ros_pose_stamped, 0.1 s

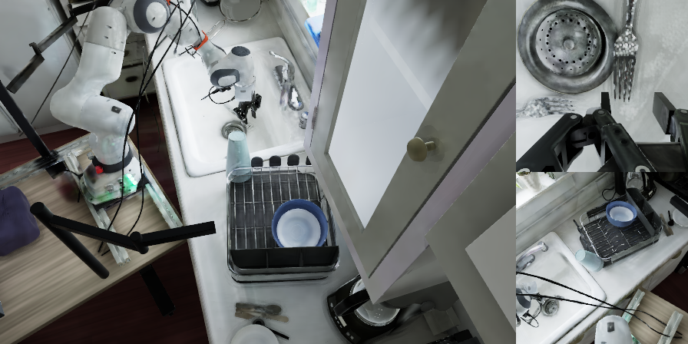R 565 25 -128, 1 -12 -99, 99 12 -1, 45. Camera -38 -923 1201, 30 44 -84, 82 -57 0
pose: {position: {x: 0.5652, y: 0.0252, z: -0.1277}, orientation: {x: 0.660, y: 0.749, z: -0.044, w: 0.044}}
gripper: {position: 0.0449}

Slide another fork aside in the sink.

pose: {position: {x: 0.5648, y: 0.0238, z: -0.1333}, orientation: {x: 0.659, y: 0.749, z: -0.043, w: 0.043}}
gripper: {position: 0.0442}
